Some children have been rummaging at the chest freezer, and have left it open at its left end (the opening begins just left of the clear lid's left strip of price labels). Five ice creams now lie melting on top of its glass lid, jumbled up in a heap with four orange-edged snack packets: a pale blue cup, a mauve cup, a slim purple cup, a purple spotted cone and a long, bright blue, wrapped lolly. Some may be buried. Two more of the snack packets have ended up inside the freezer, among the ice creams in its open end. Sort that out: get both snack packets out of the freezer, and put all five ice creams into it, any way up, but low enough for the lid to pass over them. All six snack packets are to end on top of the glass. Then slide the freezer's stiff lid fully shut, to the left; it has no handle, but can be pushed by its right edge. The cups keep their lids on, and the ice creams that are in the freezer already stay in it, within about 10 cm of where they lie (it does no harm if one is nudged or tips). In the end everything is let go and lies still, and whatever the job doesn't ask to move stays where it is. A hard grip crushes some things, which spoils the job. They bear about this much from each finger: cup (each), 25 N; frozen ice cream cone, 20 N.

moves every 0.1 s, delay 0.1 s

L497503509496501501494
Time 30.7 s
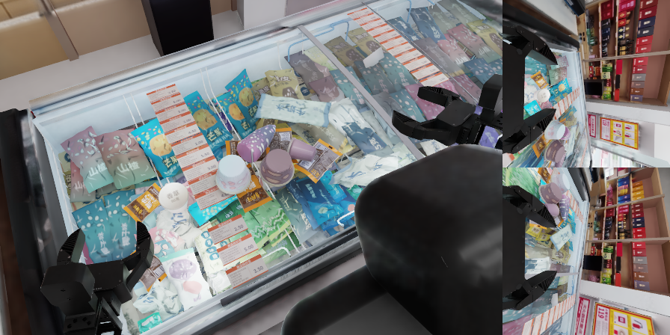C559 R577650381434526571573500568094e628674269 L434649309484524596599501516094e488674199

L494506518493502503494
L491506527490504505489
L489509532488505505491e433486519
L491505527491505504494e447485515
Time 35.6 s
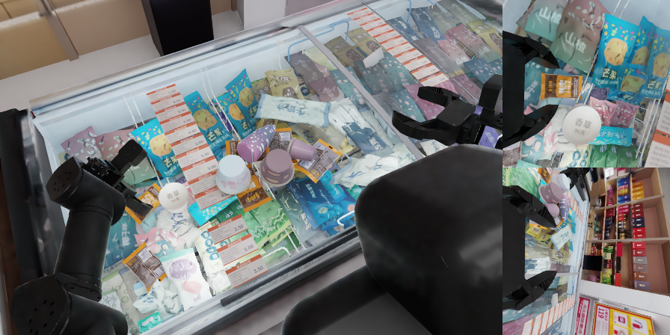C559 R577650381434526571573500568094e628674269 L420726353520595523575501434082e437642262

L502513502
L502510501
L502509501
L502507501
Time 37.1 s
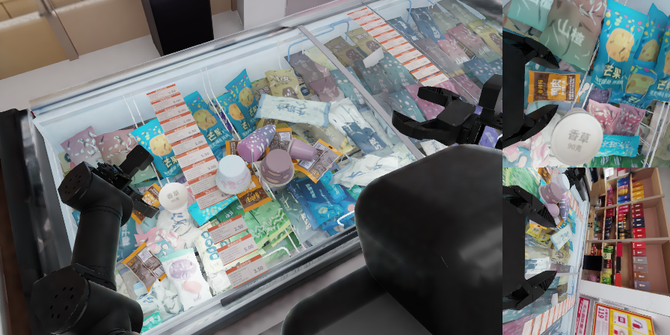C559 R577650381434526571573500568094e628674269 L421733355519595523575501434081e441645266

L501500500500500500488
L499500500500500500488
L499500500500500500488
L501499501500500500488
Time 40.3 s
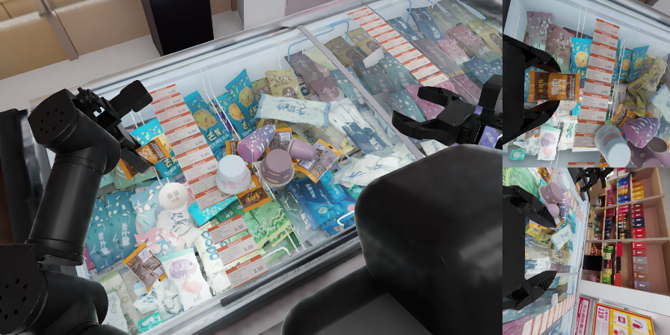C559 R577650381434526571573500568094e628674269 L433684364525595518558500419066e434627269

L517499512500502500500
L523501516500503500500
L531501520500504500500
L516501512
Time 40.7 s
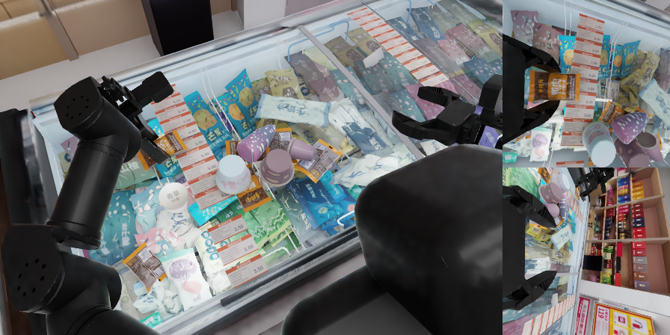C559 R577650381434526571573500568094e628674269 L443684370526595516554500416066e438627275

L516502512500502501500
L521505516500503501500
L528505518500505500500
L516504511
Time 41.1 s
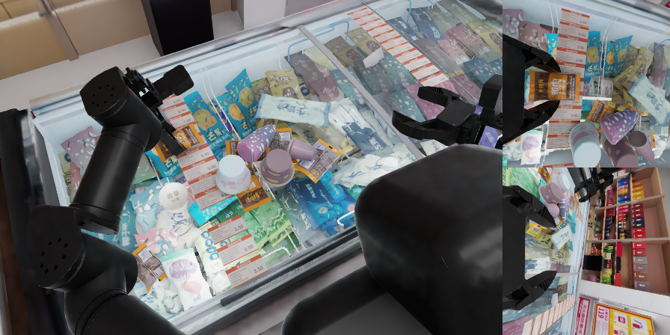C559 R577650381434526571573500568094e628674269 L453686376527595515550499413066e443627281

L510507509500501501500
L509510508500502501500
L511510507
L507509505500501500500
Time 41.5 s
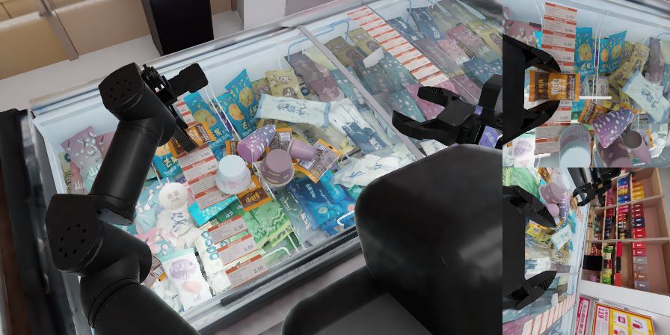C559 R577650381434526571573500568094e628674269 L457688379527595514548500412066e447628285

L506508505
L504507504
L503505503500501500500
L503505502
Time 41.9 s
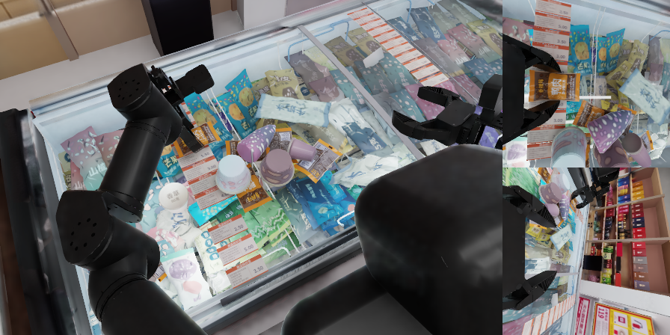C559 R577650381434526571573500568094e628674269 L460690381528595514546500411066e449629287

L503505502
L504505503500501501500
L502504502
L500503501
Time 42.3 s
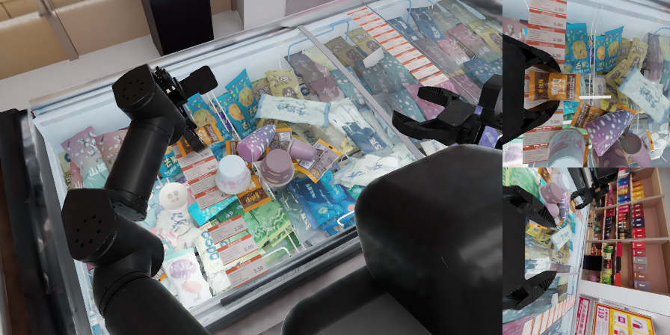C559 R577650381434526571573500568094e628674269 L462692382528595514545500411066e450629288

L498502501
L498502500
L499501500
hold
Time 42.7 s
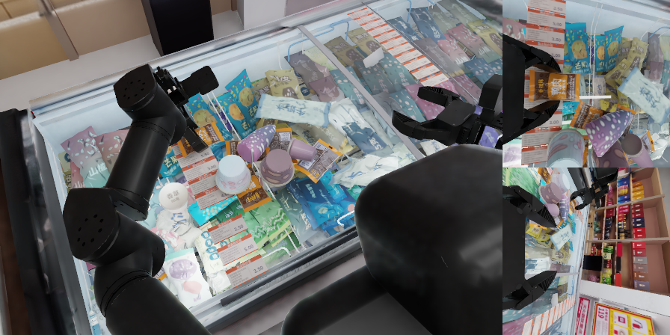C559 R577650381434526571573500568094e628674269 L462692382527595514546500411066e450629288

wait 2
L499500500500500500528
L499500500500500500528
L499499500500500500523
L499498500500500500510
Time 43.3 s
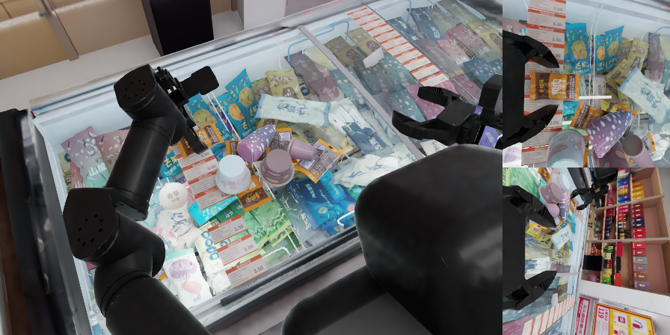C559 R577650381434526571573500568094e628674269 L462692382527595514545500411092e450629288

L503490496500501501500
L506481491499502502500
L513470483500505504500
L517464477500506505500
